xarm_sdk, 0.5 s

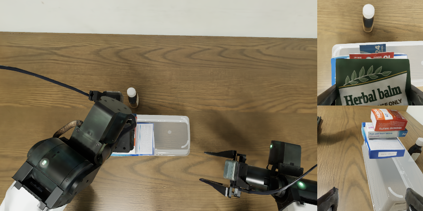R 198 -124 189, 23 92 -31, 97 -19 16, 66. L 286 111 250, 50 -6 -86, -3 -100 5, 58. Camera 160 4 765, 34 1 -94, 3 -100 0
right.set_servo_cartesian([197.6, -124.5, 189.4, 153.2, -69.8, 104.3])
right.set_gripper_position(594)
left.set_servo_cartesian([286.4, 111.1, 249.5, 176.5, -30.4, -0.2])
left.set_gripper_position(515)

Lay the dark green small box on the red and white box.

right.set_servo_cartesian([197.7, -124.5, 189.7, 153.0, -69.9, 104.5])
right.set_gripper_position(586)
left.set_servo_cartesian([288.7, 108.3, 218.3, 179.4, -29.3, 0.5])
left.set_gripper_position(465)
